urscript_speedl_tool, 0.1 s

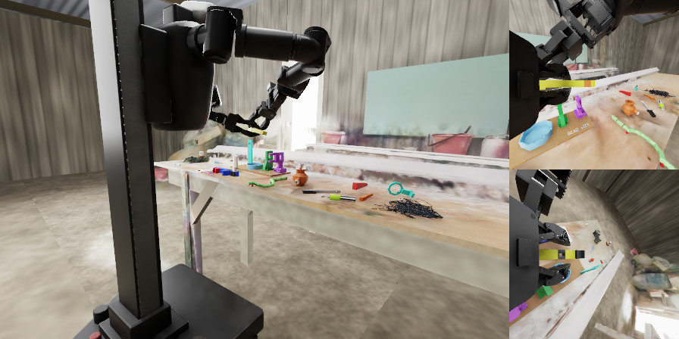R -3 29 1351, -46 63 63, 89 33 32, 46. L 20 44 1261, 95 32 6, -32 95 -5, 18. Camera 258, 0 18 98, 100 0 0

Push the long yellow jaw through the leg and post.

speedl(in_tool([0.004, -0.001, 0.014, 0.00, 0.00, 0.00]), a=5) # right
rq_move(127) # right
speedl(in_tool([0.000, 0.000, 0.000, 0.00, 0.00, 0.00]), a=5) # left
rq_move(245) # left
